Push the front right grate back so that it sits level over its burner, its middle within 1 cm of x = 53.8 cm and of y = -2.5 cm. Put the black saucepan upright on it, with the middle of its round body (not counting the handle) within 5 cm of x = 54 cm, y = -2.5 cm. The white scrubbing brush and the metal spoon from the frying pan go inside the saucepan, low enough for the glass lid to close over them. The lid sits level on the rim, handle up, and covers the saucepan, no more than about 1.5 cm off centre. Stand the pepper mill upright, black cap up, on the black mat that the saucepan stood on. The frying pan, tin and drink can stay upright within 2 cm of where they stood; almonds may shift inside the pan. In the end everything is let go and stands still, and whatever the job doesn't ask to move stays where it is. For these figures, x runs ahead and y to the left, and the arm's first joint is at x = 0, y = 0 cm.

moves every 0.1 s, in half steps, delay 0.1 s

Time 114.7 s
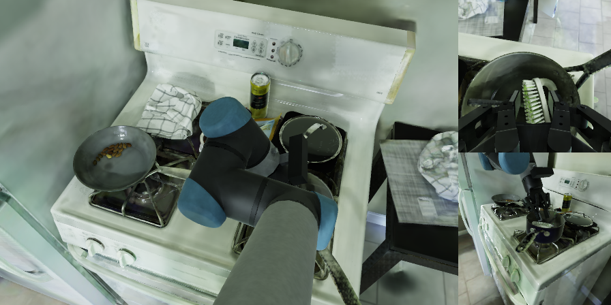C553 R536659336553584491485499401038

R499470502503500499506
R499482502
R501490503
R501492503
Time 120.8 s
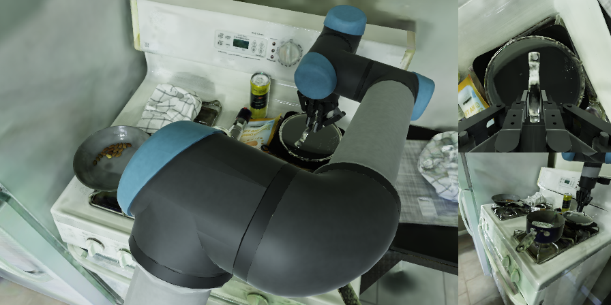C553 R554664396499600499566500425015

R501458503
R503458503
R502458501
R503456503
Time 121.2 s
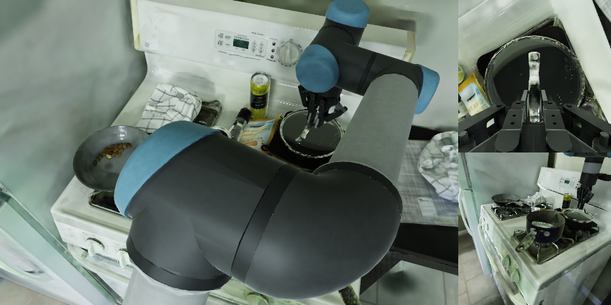C553 R554660396499600499567500425015

R501460503
R503470503
R502480501
R502482501
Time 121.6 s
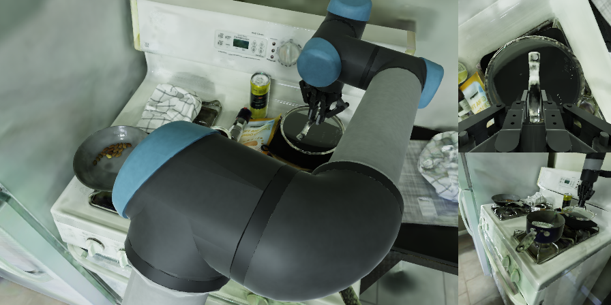C553 R554657397499600499567500425015

R501482503
R501486503
R502492501
R500496500
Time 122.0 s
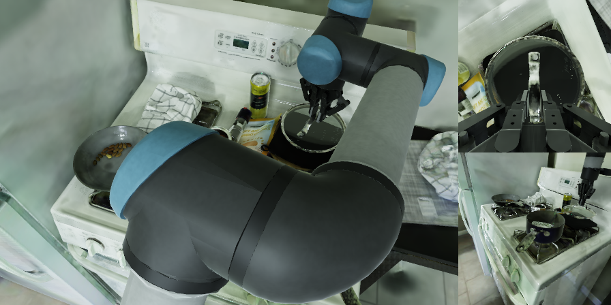C553 R554655397499600500567500425015

hold
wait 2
R499496491
R494482470
R487466437
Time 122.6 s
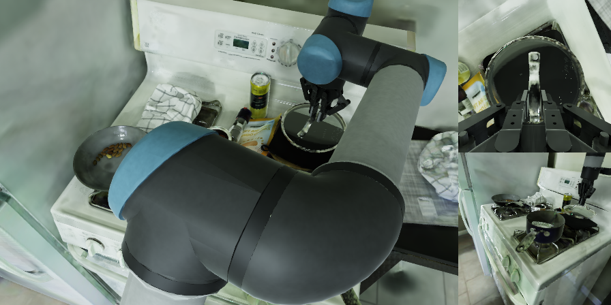C553 R554654396499600500566501425015

R479452404
R470446375
R463448355
R454456346
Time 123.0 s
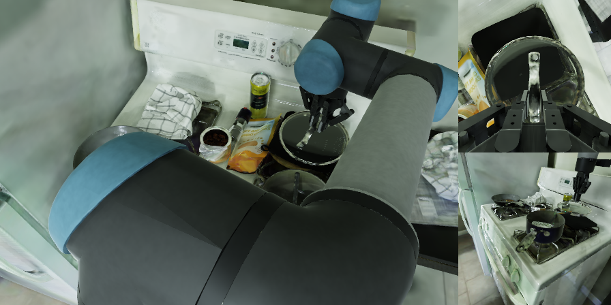C553 R550646379500600500566500425015

R448468343
R443480352
R447492369
R455500398
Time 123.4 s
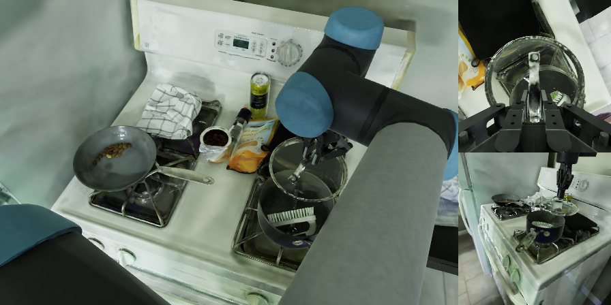C553 R539640349500600500566501425015

R474504434
R488506470
R498506493
R501504498
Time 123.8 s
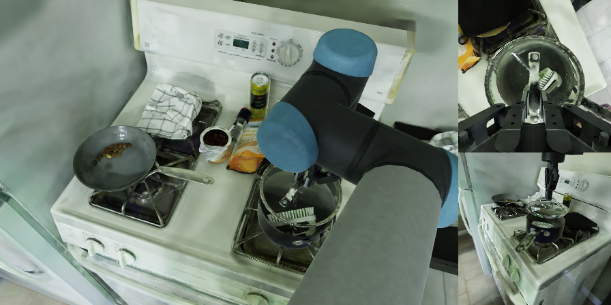C553 R536640340500600501566501425015

R500504500
R500504500
R500504500
R500504500
R500504500
R500504500
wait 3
R500514500
R500524500
R500524500
R500522500
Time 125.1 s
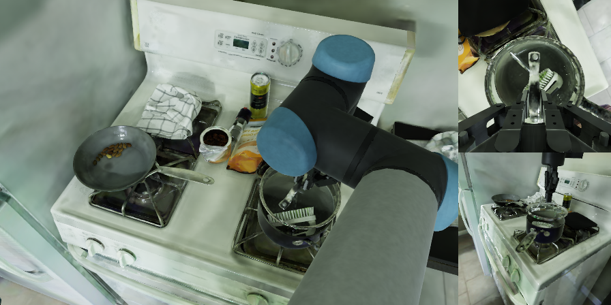C553 R536643340500600500566501425015

R501522498
R501524498
R500520500
R500520500
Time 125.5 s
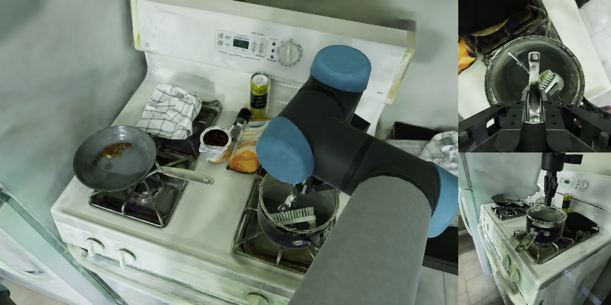C553 R536647340500600500566501425015

R500520500
R500518500
R500510500
R498504499
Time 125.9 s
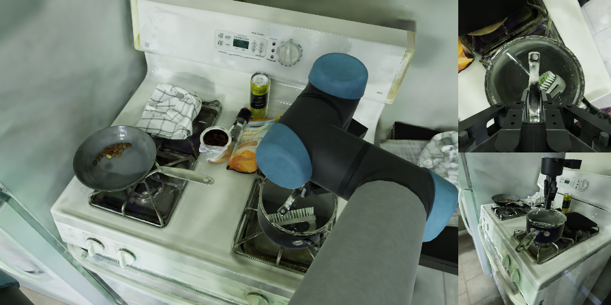C553 R536650340500600500566501425015

hold
hold
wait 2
R500500500500500500533
R500500500500500500533
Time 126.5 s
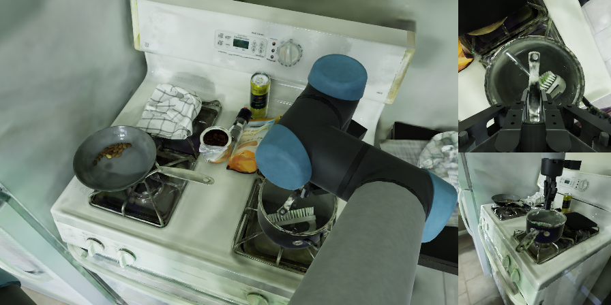C553 R536650340500600500566501425015

R500488500500500500533
R500476500500500500524
R500476500500500500511
R502474501
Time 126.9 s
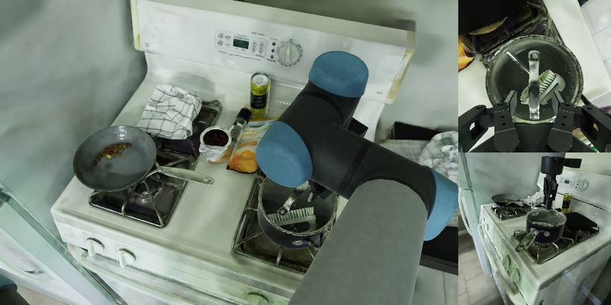C553 R536648340499600500566500425047

R501470503
R503470503
R503482503
R504492501
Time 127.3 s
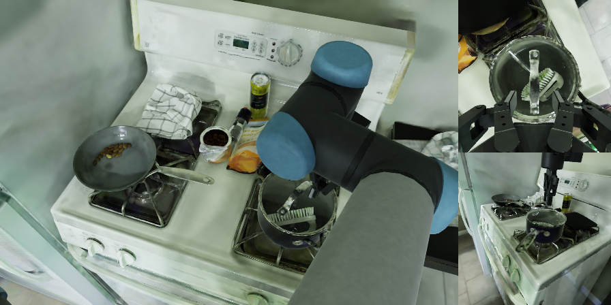C553 R535645340499600500566500425048

R503492503
R503492503
R501494503
R502496501
hold
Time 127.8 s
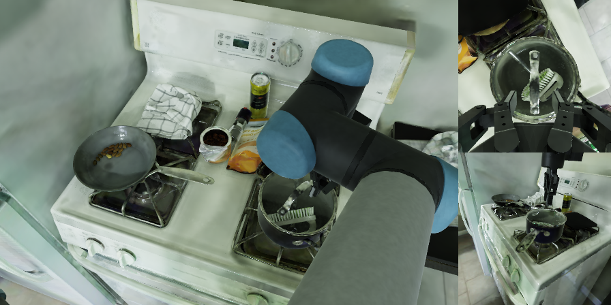C553 R536644340499600500567500425048

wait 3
R500498506
R502498522496498499500
R506498547494494498500
R508502576491490496500
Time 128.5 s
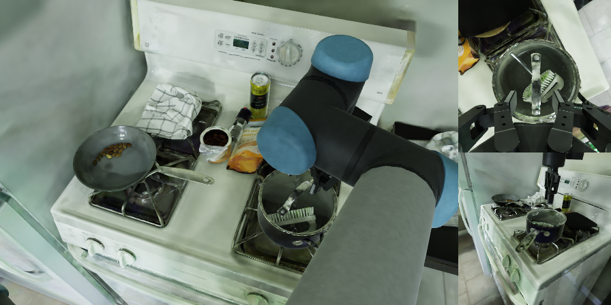C553 R536643344500600499567499426048

R505506600489488494500
R499514621488486493500
R489524635486484492500
R478534648486482492500
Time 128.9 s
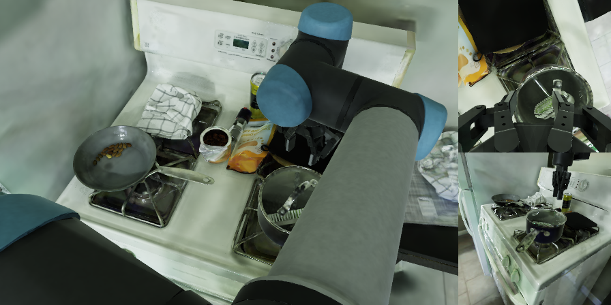C553 R537643361504600494572492431048

R463546653484480492500
R450558654485478490500
R437570649485478490500
R425578641485480488500
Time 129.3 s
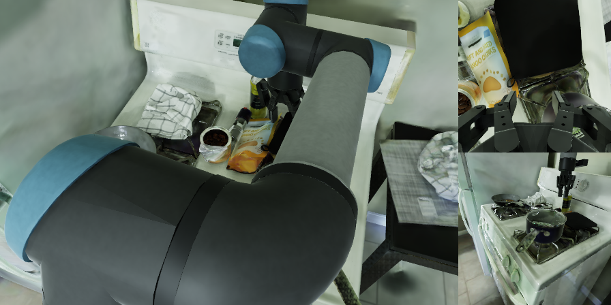C553 R530650388512598486580482442048

R416584626485480488500
R409588609487480489500
R410586592489482489500
R417582573491484490500
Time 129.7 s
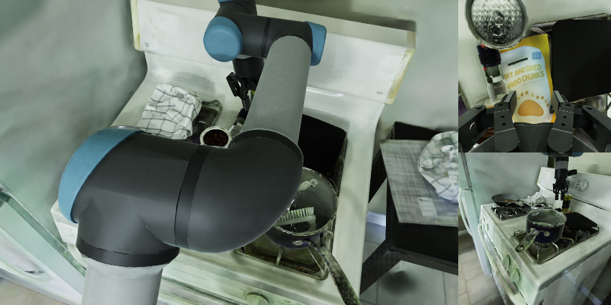C553 R516662410521596481584472454048

R427572556492488493500
R443560536493490495500
R462542522495494496500
R482526508
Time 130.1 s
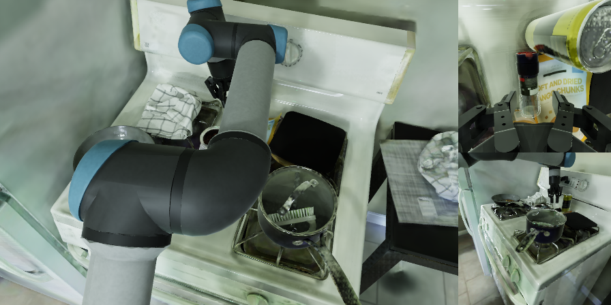C553 R504672420527594479586467461048

R493514502
R499512497
R499512497
R498512499
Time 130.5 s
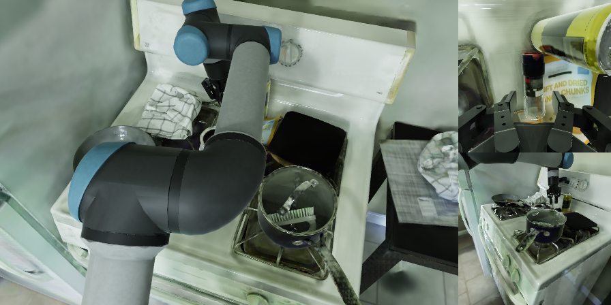C553 R503674421528594479586466462048

R498510499
R498508499
R499506497
hold
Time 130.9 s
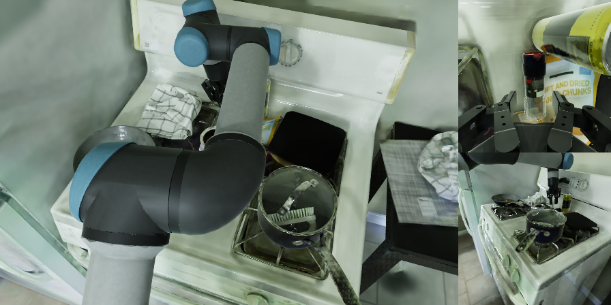C553 R503675421528594478586466463048

hold
hold
hold
R503510497
R507520494500498500500
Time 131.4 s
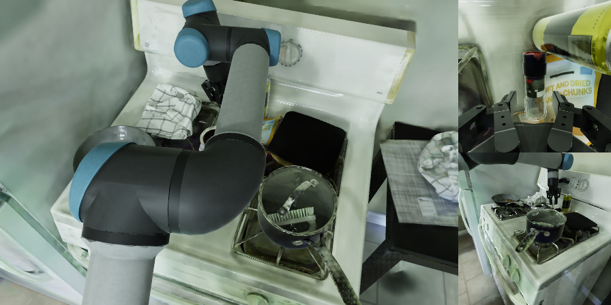C553 R503676420528594478586466463048

R508526490
R510522491500496500500
R511520493
R513520494
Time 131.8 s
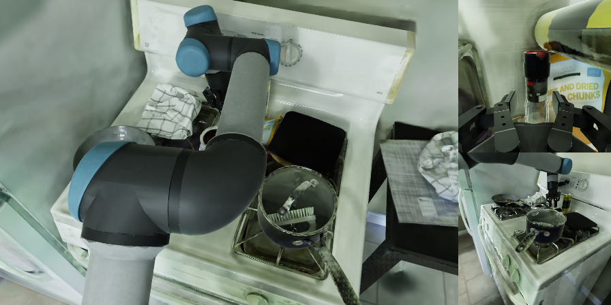C553 R504682419528593478587465465048

R513518494
R512520492
R513518494
R513520494
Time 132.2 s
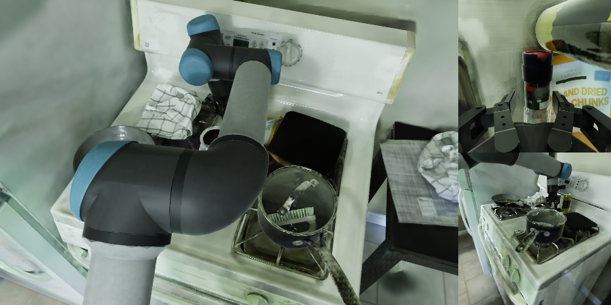C553 R505687418528593478587465465048

R510508497
R507502498
R504492500
R504492500
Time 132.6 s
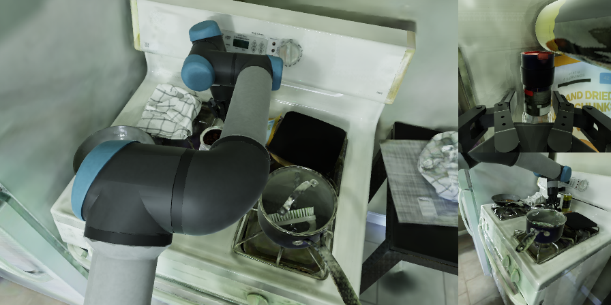C553 R506689417528593478587465465048

R504492500
R504492501
R504494501502500501460
R502496501502500501460
R502496501500500500460
R500498500500500500464
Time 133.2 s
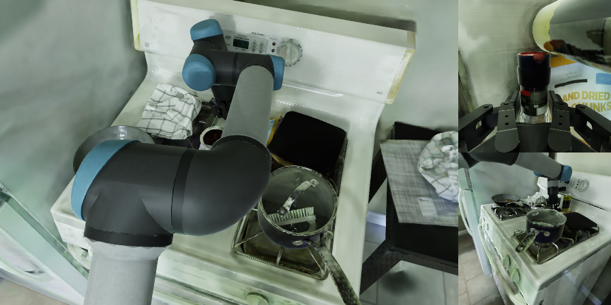C553 R507688417528594479587466464037

R499488504505496498463
R496482505512492496463
R496480505510492495490
R496476505512492496490
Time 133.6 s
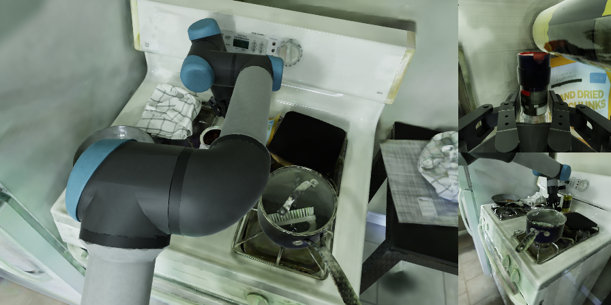C553 R507686418530594483587466465037

R495472509512492496490
R493474506510494497490
R493474506510496495490
R494472504511498493490
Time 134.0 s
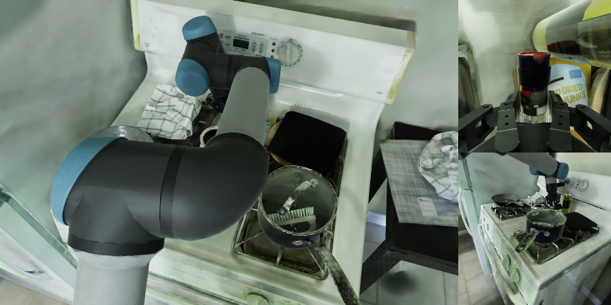C553 R506682419533594491588466467037

R495464502513502488490
R494462500512506485490
R493464495511514483490
R494462493509518482490
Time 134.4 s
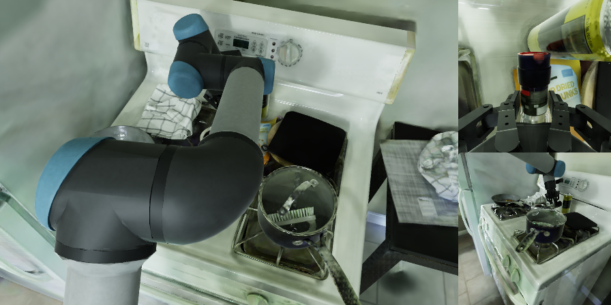C553 R506677419539592496585463462037

R495474496505514487490
R495474496505514487490
R495470496506518485490
R495472496505516487490
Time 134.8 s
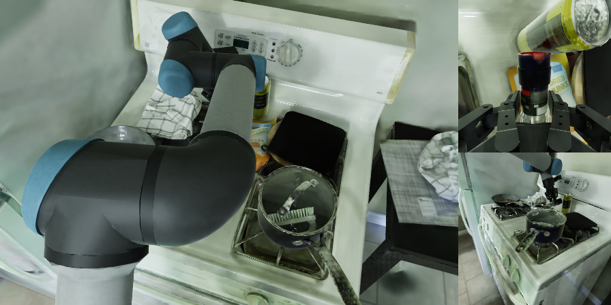C553 R505672417548588495575456452037

R495472496505516487490
R494474493506516485490
R495476496507514488490
R495476496505514487490
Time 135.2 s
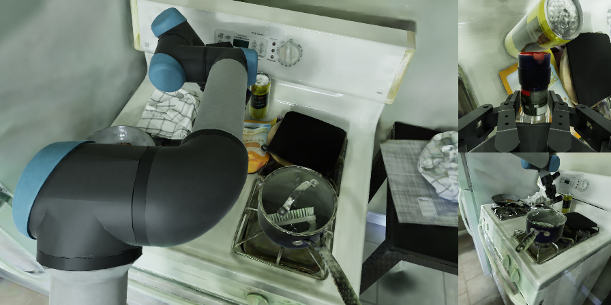C553 R505668416554584492567452444037

R495474496506518485490
R495476496505516487490
R496480494505516487490
R496480494505516487490
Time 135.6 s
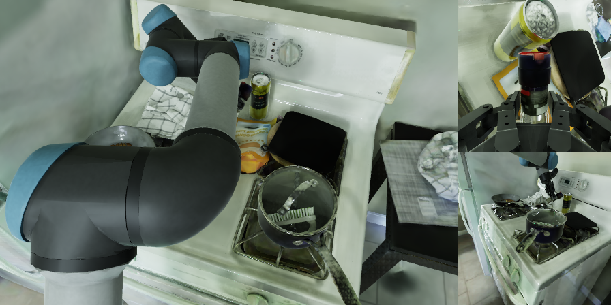C553 R504664415560580490557449436037

R495480496505516487490
R495484496505516487490
R494482493504518484490
R496486494505514487490
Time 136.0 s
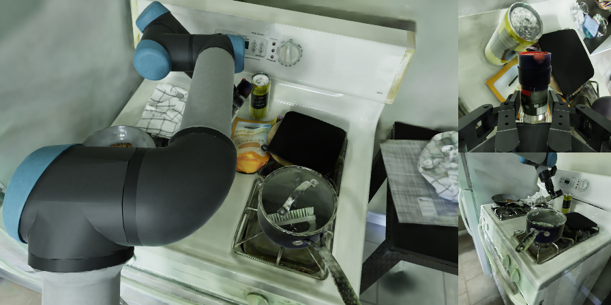C553 R504659414565575486546447429037

R495486496503514486490
R496484494505516487490
R495482496505516487490
R496484494505516487490
